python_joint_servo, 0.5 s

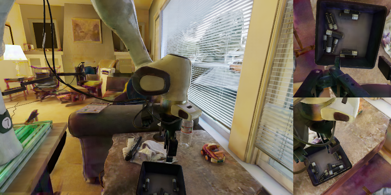R joints 3 34 -9 -122 12 153 0, 554 -63 159, -3 3 -100, 26 97 2, 66. Camera 361 -479 503, 24 93 -28, 97 -25 2
arm.servo_j([0.049, 0.587, -0.157, -2.122, 0.213, 2.666, 0.007])
arm.gripper.move(0.066)

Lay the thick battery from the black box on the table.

arm.servo_j([0.044, 0.842, -0.135, -1.943, 0.256, 2.780, 0.060])
